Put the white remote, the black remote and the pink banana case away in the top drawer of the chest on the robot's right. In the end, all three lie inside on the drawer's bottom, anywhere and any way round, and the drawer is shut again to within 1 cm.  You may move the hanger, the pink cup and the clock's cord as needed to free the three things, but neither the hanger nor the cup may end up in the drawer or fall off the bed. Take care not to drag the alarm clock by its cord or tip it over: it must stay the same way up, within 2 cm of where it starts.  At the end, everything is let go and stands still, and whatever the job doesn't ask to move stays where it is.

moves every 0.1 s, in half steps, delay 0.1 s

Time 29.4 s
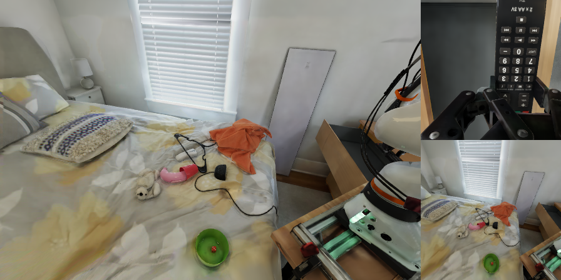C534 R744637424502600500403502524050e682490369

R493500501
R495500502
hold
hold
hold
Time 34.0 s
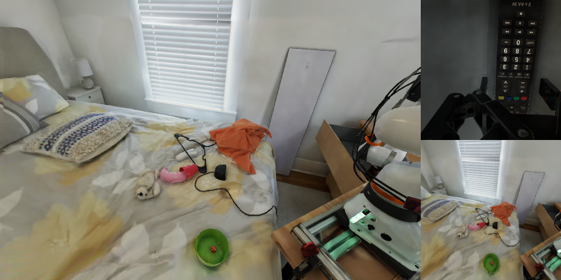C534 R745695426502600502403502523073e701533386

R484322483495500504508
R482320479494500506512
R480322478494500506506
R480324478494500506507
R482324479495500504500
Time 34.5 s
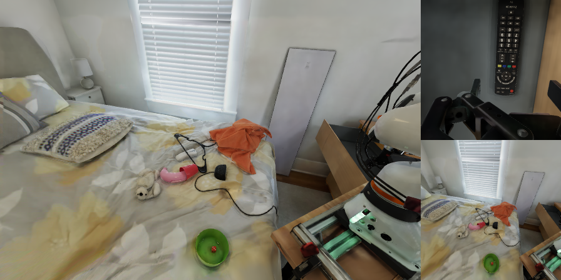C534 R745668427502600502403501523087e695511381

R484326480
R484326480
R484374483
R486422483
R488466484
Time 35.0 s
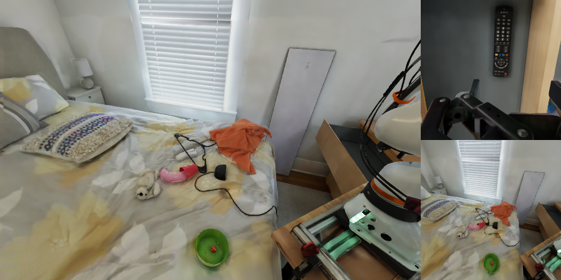C534 R745640426502600502403501523089e685492371

R491492488
R496498491
R500496496
R504494500
R506494501
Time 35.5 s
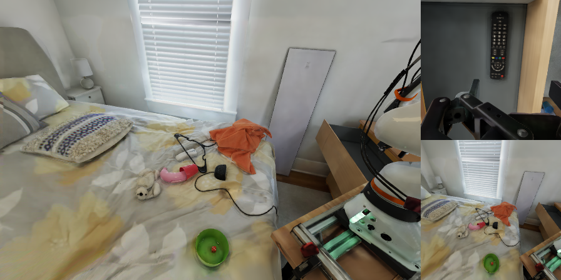C534 R742638424500600500403500523089e683490369

R508492502
R507494504
R505496503
R504498502
hold
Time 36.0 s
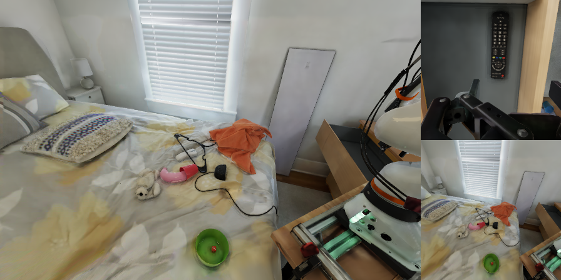C534 R743637424500600500403500523089e682490369

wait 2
R496502507e500502504
R487500529500492500500e496504512
R470498563501482498500e489508524
R446496605501470498500e478512540
R418496644504458497500e468518555
R389498676504448497500e458524568
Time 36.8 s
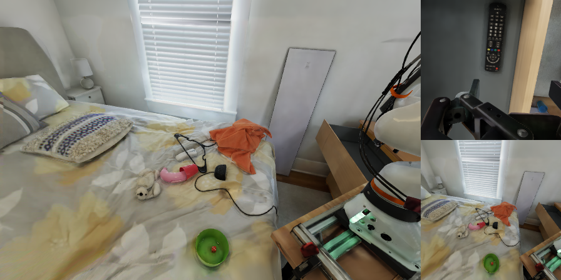C534 R739635433501600501401501515089e680490372

R359500699504438497500e448530579
R323502714505430496500e437536587
R371508655504448497500e455532567
R345508657504444497500e445536568
R308506662504434497500e431540569
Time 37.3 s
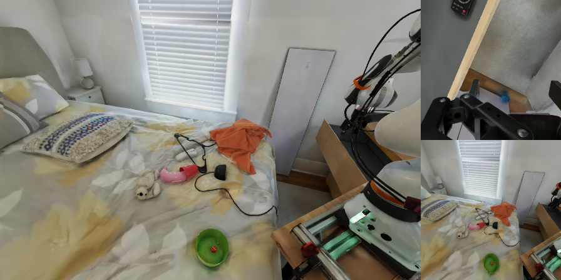C534 R709632467502600505403503477089e668492383

R243500682506420497500e405544576
R293504638504440497500e422538560
R252502630506436497500e408540557
R218500618506428497500e393544551
R290506586505444498500e419538540
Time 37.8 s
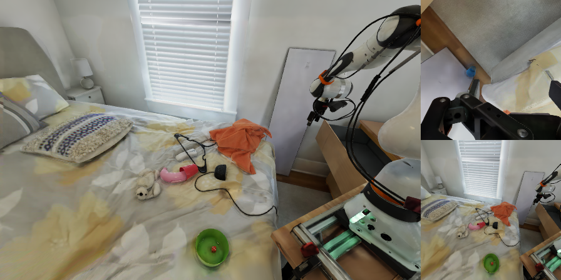C534 R660628496500600510424507435089e650497393

R231502577505436498500e399544536
R185500557508426498500e380548528
R257504541505442498500e406540522
R208502519505436498500e388544514
R175500491507428499500e376548503
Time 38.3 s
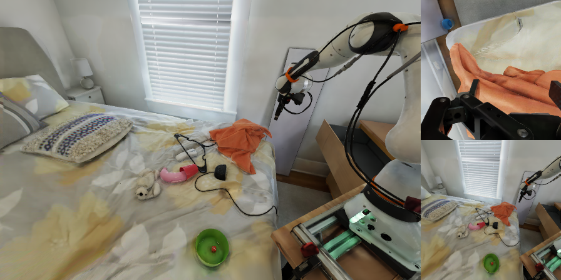C534 R610624505497599513454510412089e632501396

R257504491507444499500e405542503
R218502461507440499500e391544491
R201500431507434499500e385548481
R278504448504448500500e412542486
R253502419506444501500e402544475
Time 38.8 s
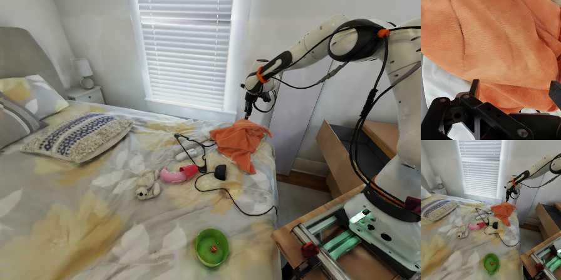C534 R555620496491598515492514401089e612506393

R246502394506442501500e401546465
R313508422506456501500e425540475
R301506397505454503500e421540466
R307506386505454503500e423542461
R307504373505452503500e424542456
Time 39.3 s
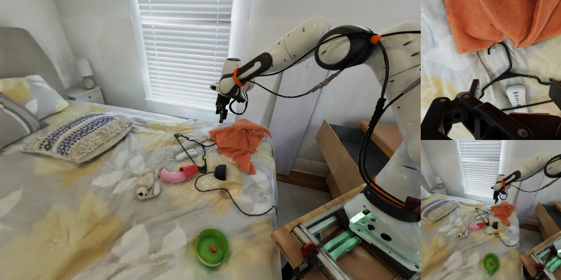C534 R513617476485598515524518405089e597510385

R322506372504456502500e428540457
R358510392504464502500e442538464
R409514433502476501500e460532478
R456518476502488501500e476528494
R485520503
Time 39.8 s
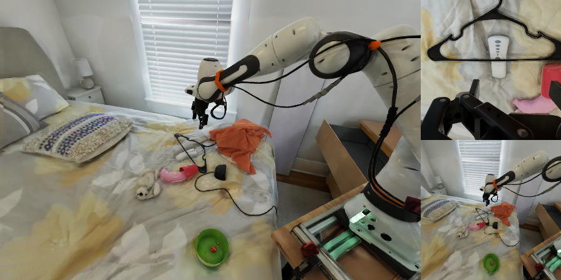C534 R484614453481597513546521414089e586513377

R496522512
R495522509
R494522503
R490518501
R493512501
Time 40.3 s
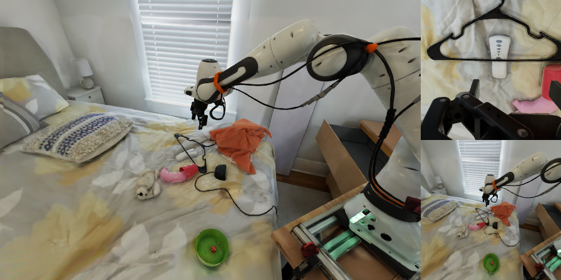C534 R484616454482597514547521414089e585514377

R493504501
R496500500
hold
hold
hold
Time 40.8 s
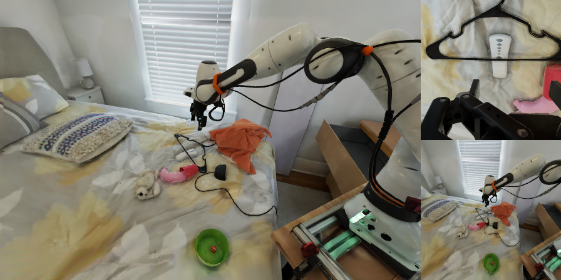C534 R483617454481597513547521414089e585516378

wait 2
R494518499497498505500e499510506
R478570502494494515500e494542524
R468636512491492529500e491586545
R472696526490494540500e493628564
R492728544492500544500e499656572
R512716554499508540500e508656566
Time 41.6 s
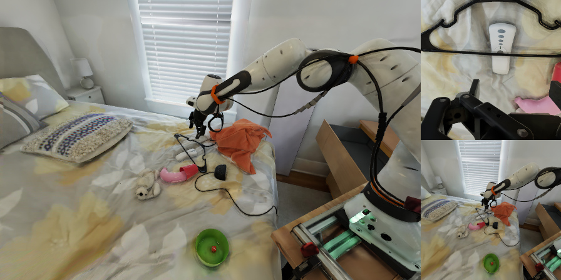C534 R479635455467594508547524415089e584525382

R515658549502510530500e512626550
R501582532500508521500e510580528
R486520517500504513500
R476484507500502509500
R478478502499500506500
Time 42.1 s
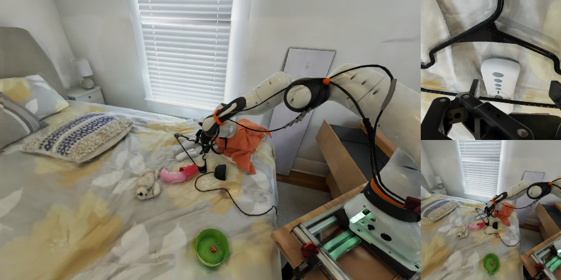C534 R484662461455589510540530413089e585544389

R485486499
R493492496
R496496495
hold
hold
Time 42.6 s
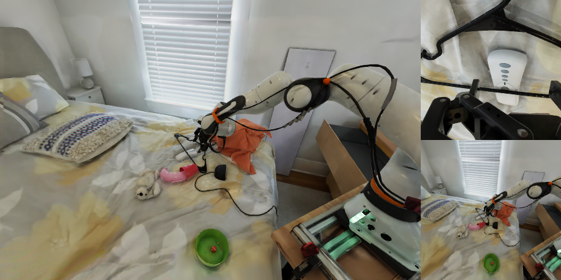C534 R481660461453588510539531413089e584544389

hold
hold
hold
hold
hold
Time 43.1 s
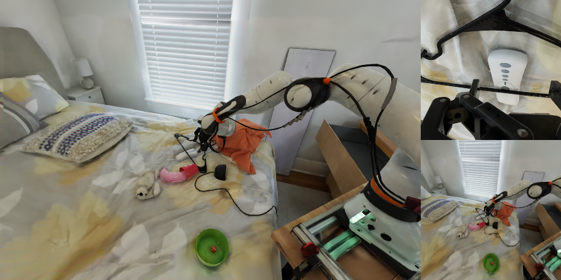C534 R481659462453588510539531413089e585544389

hold
hold
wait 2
R491520504
R480542507502500501500
R469562511
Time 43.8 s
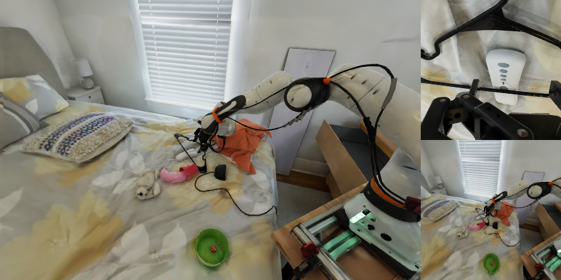C534 R481660461453588508539529413089e585546389

R461578513505502503500
R462572511508502502500
R466560513508502502500
R470544513507502499500
R474534515507502499500
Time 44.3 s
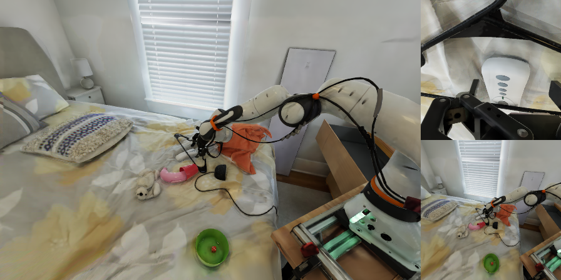C534 R477670461451587508539530413089e583558388

R481522515505502498500
R485516510505502498500
R490512506506504497460
R494510503506504497460
R495510502505504496460
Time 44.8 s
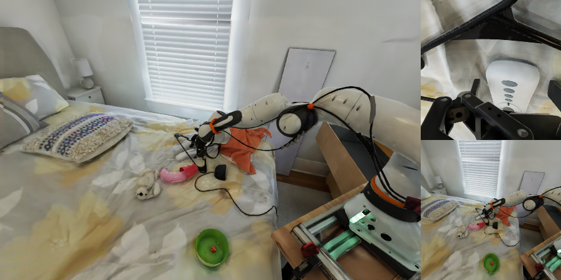C534 R475672463450586508539531413082e583566386

R495510502505504496460
R497510501504502497460
R498510499504502497460
R501510498501502498460
R503508499501502498460
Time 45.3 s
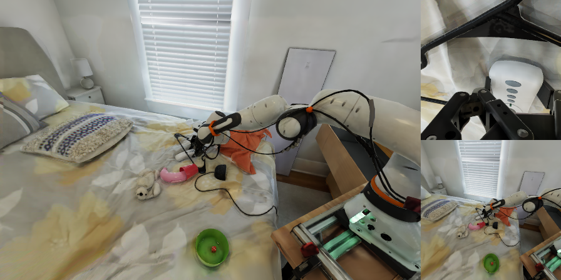C534 R474672463452587511539532414060e583568385

R503508499
R504508497
R504508497
R505508498
R512494502507500488490
R520480509513500475490
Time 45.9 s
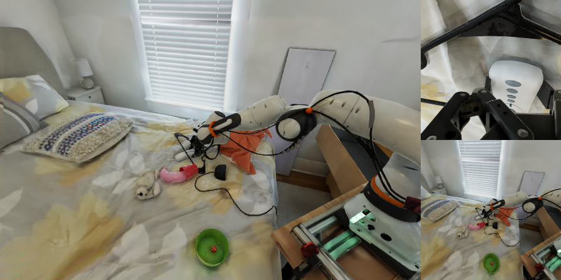C534 R474673463452587511539532414060e582568385

R527468513522500464490
R533454515523500458490
R541440520524502456490
R550432525521502457490
R563422534520504459490
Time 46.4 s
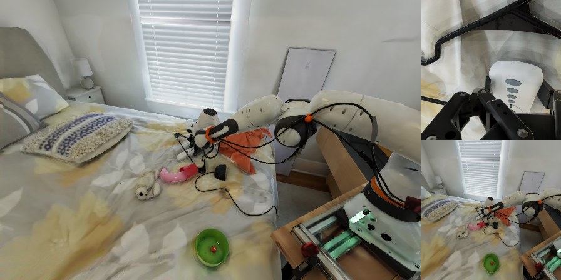C534 R476669465472593525547536419060e578565380

R575416538516504461490
R584402534511506467490
R588392527506506472490
R584374504496504482490
R578362481489504492490
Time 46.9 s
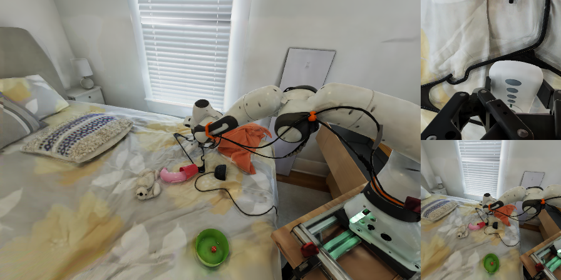C534 R485655473491592537554536424060e575554377

R575352459482502499490
R574348442478500504490
R561390438478498502490
R560394428477496506490
R558392422476496507490
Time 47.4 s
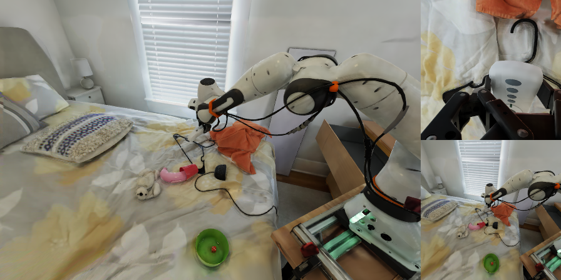C534 R493632475492593535551534421060e576530374

R558378422475496509490
R561362421474496511490
R548392428476494510490
R537432436482494508490
R528470445485494506490
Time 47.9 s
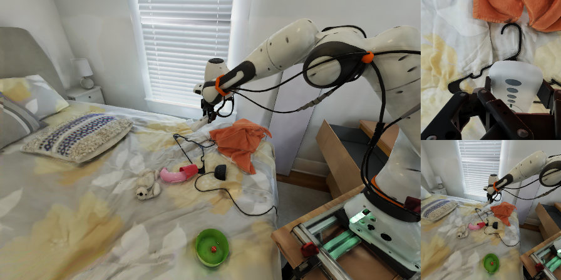C534 R499612470490595528549529418060e582512371

R520492454488494505490
R516498463488494505490
R511494467490494506490
R510488473493494505490
R511488483495496504490
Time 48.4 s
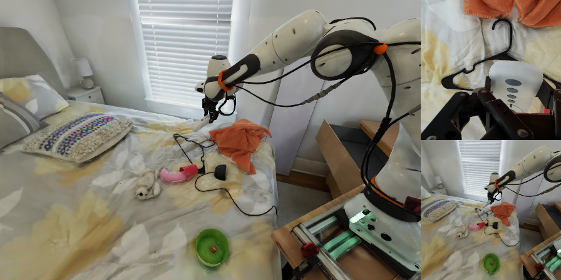C534 R500611465488596524550526418060e585507370

R512494491
R509502496
R504508500
R501510503
R495508504
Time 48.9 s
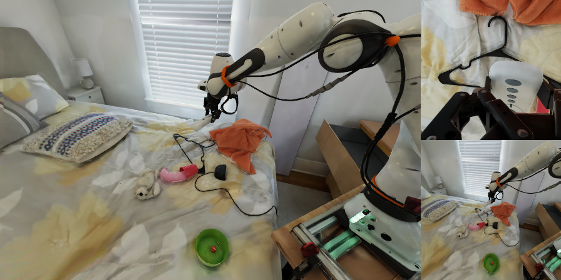C534 R502609463486597521551525418060e588504369

R494504506
R494502506
R494502506
R494502506
R496502507
R496502507
R496502507
R496502507
R496502507
R497500505
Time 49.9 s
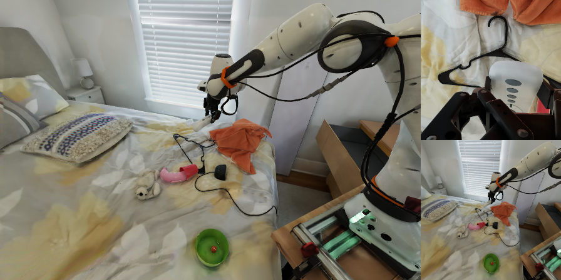C534 R502610463486597522551526418060e587504369

hold
hold
hold
hold
hold
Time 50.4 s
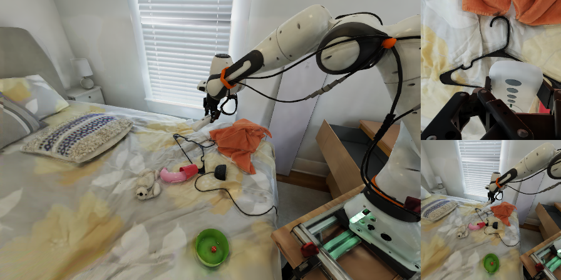C534 R502610464486596522551526418060e587505370

R502500496
R508500502500502500490e502498501
R528502520501508498490e507498508
R558506548501516498490e516496517
R597512577502526496490e526494532
R638516606505534496490e540492544
R678520626507542495490e553490554
R711522635509550496490e566486558
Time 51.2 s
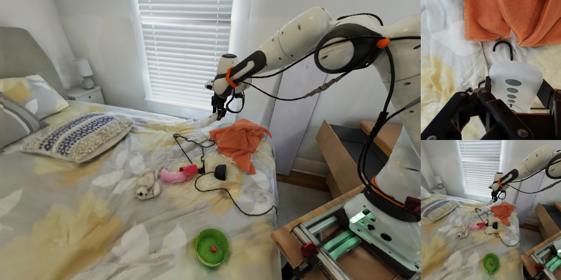C534 R519611480492596525537527411060e592505376

R741524635509556496490e580482562
R768524627510560499490e592478561
R689516575507542499490e571478541
R706514564509546500490e580474537
R734512551509552500490e592470532
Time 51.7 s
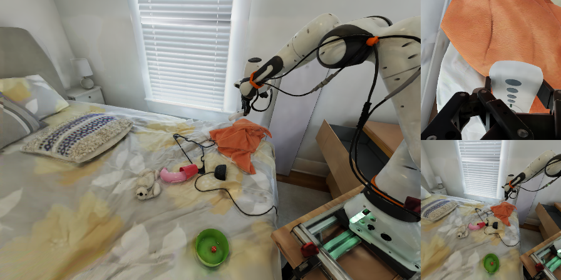C534 R566617506505595532504531405060e606505388

R794514550511564501490e615466535
R726508527507546504490e593468521
R747508511509550505490e607466517
R763510490511556506490e615464510
R808514469513566505490e632462503
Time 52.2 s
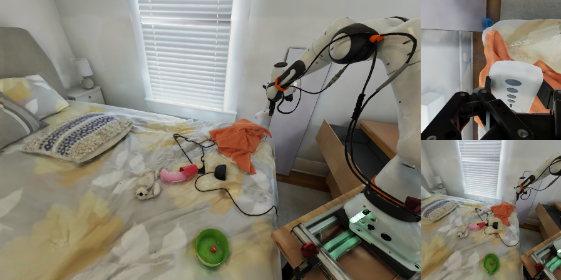C534 R613621517517593533473537411060e621504395

R727508463509546505490e605464495
R735510443510548507490e611464487
R738510417511554508490e615464476
R769514389513564509490e630462466
R693508404511546508490e600464466
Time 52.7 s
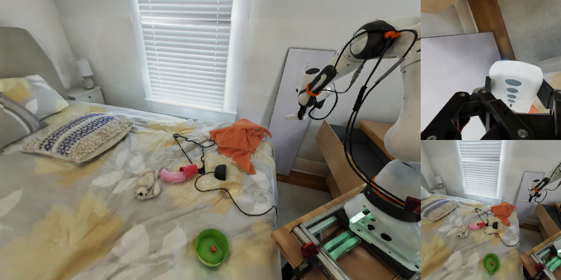C534 R668626512529591530440542431060e642502398

R692508385512546511490e603464456
R684510365512550511490e602464446
R699512335513558514490e609462434
R704514312515560515490e615462421
R686514298517560516490e609462411
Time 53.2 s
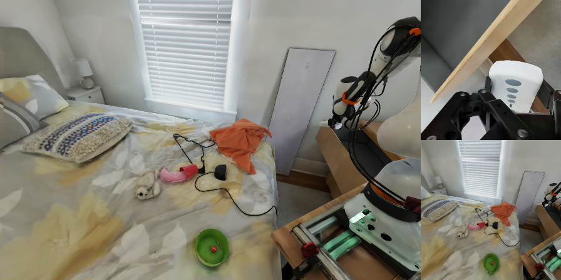C534 R716631490536590524418543462060e664500392

R653512296518558517490e598462407
R615510303518554517490e581464405
R583506313517550518490e565464405
R557502326516546517490e552464408
R537498343515542515490e540466413
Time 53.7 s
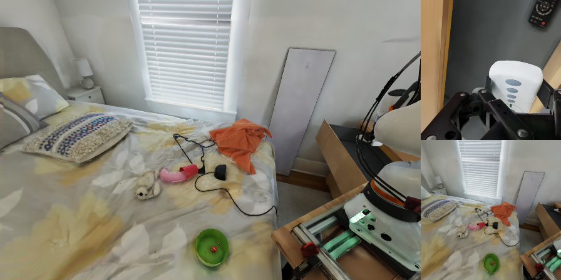C534 R751637453536591518407537501060e684498379

R521496361513536514490e529468420
R506492380512530511490e518470428
R493490403510524510490e510472439
R483488427509518509490e502474451
R476486453508510507490e495476463
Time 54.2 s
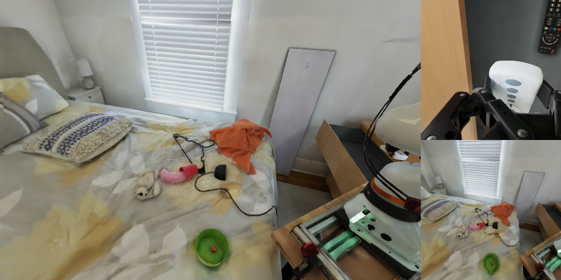C534 R761639428534592516408530526060e692496367

R470484475504504505490e491478475
R469482490
R468482496
R471482495
R472484494
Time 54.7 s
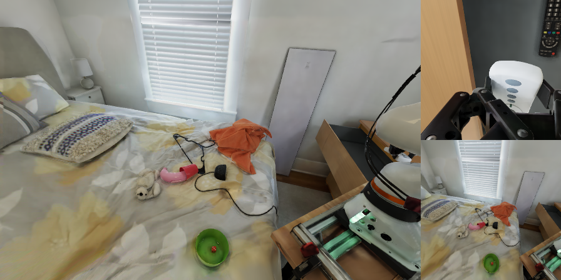C534 R761639425533593517409527530060e693495364

R473484492
R477484492
R484488491
R492492493
R499498497
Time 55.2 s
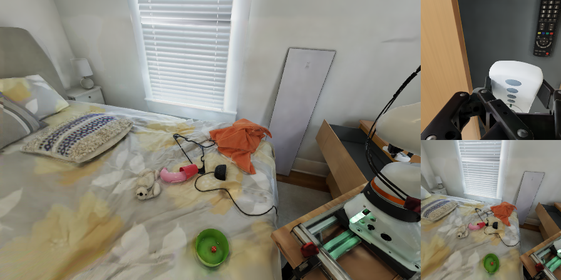C534 R758637424533593517408527530060e692493363

hold
R503504504
R503504504
R503504504
R503504504
R504504502
R504504502
R504504502
R504504502
R504504502
R504504502
R504504502
R505504503
R505502503
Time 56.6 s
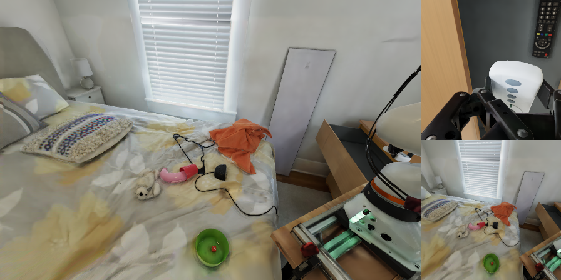C534 R758637424532593517408527530060e692493362

R504502502
hold
R505530498
R510558499
R514580499
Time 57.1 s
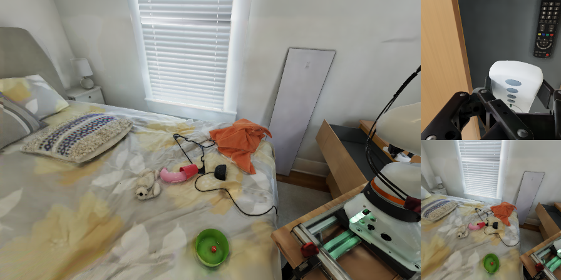C534 R758639423533593517408527530060e692495364

R516596504
R519602508
R521600511
R523600512
R524600515e465630631
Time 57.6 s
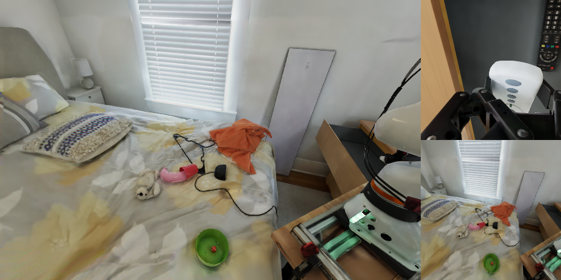C534 R760655421531593517408525531060e695508377

R524598515
R525600516500496496490
R529598509500494496490
R534592505502494496490
R535590503503494495490e526592507
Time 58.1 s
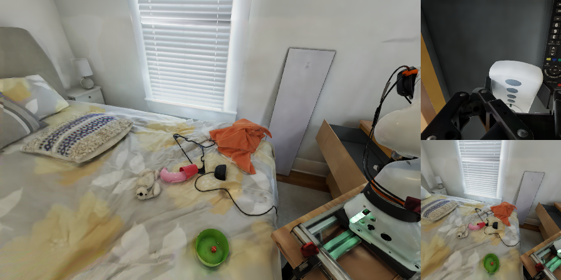C534 R762674421531594516408525531060e693529393

R536590506503494495490e528590499
R531588505504496497490
R529590505
R534590505
R531574505502496496490
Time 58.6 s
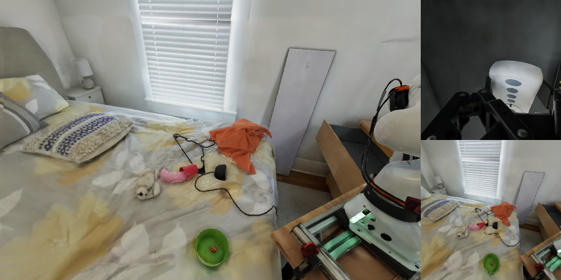C534 R765691420531594516408526531059e697544394

R526556507502496496490
R521540511
R518530512
R518526510
R515518506
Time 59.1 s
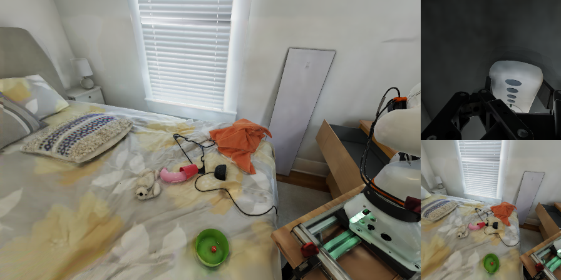C534 R767702421531593517408525530060e699555392

R512512504
R510508503499498497519
R510504503499498497519
R508502502499500497519
R509502500499500497513
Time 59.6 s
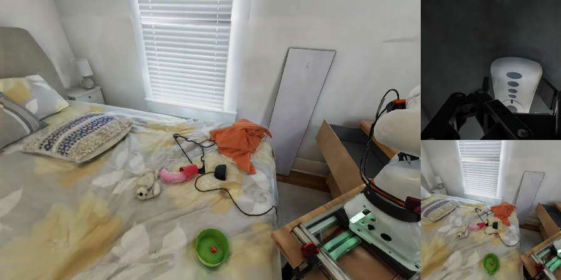C534 R768703421532593518408526530070e700557391

R507502499
R504502497
hold
hold
hold
